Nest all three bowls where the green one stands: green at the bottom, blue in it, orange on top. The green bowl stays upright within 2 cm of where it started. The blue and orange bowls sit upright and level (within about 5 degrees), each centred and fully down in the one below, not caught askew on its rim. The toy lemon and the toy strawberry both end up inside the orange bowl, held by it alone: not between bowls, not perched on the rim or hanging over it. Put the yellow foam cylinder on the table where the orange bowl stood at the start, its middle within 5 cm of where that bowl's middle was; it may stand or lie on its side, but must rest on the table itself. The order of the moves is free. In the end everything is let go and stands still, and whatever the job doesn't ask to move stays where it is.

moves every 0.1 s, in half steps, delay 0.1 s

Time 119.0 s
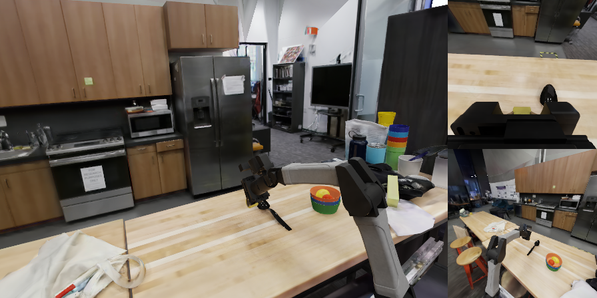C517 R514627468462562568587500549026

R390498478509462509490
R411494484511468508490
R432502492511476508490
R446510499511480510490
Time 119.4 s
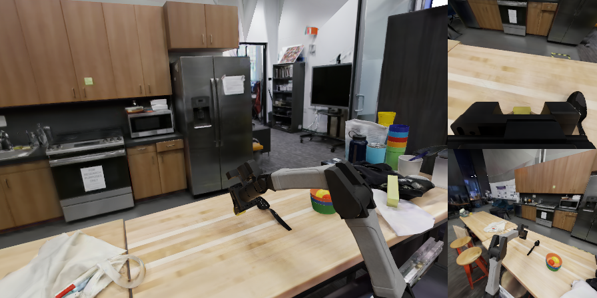C517 R503632463453563561580501560026

R458518504511486510490
R469534504511488508490
R476540500509490505490
R479536499509490505490
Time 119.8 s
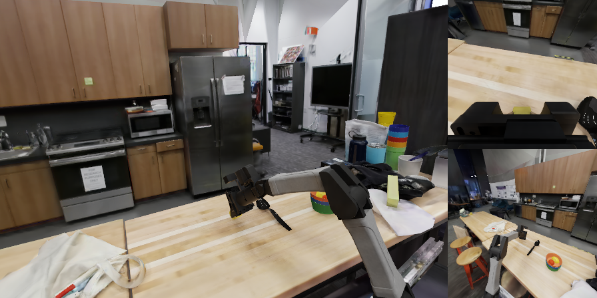C517 R500637464450561561578502562026

R478514499509490505490
R476496500510492507490
R477486502510492507490
R478486499510492507490
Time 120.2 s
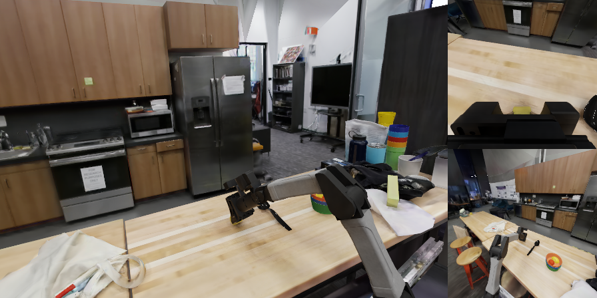C517 R500640464450561561578502563025

R479490499507492506525
R481490498507492506525
R483494497506492504523
R490498498504494503500
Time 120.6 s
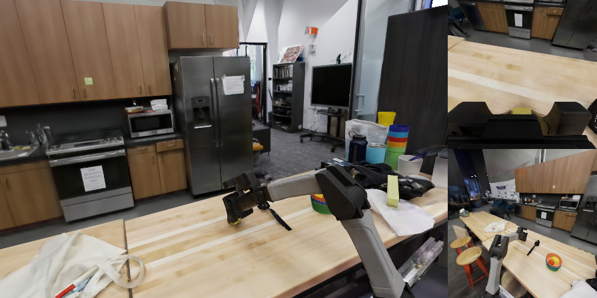C517 R498639464447559561577502564050

R496500497
hold
hold
hold
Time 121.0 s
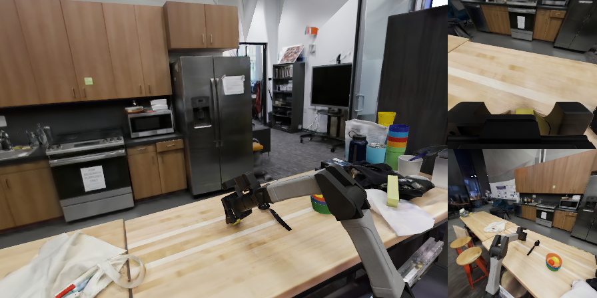C517 R497639464446558561575502566049

R505482497
R508466494
R517432485
R528400474
R548374451500502500525
R561350436504502503525
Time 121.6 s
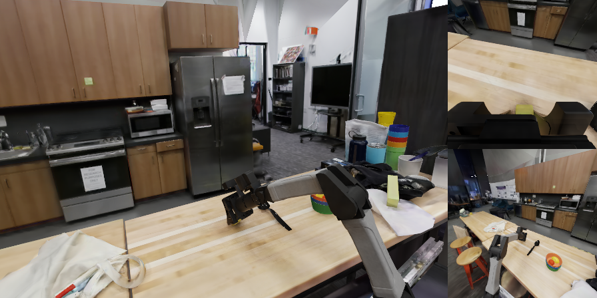C517 R500636461447561559575502566061

R549374448506502504513
R545416450
R541466454496502495500
R537504461489502490500
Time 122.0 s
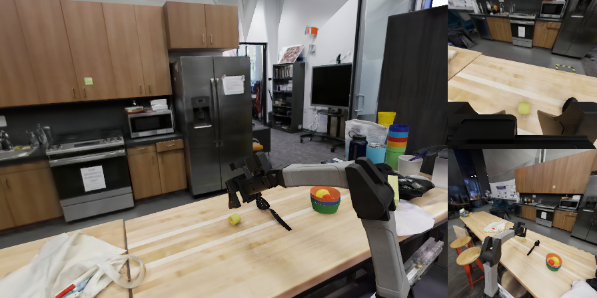C517 R504617456443553563575502566074

R531506468489502490500
R523492478495502494500
R520484482
R518482483
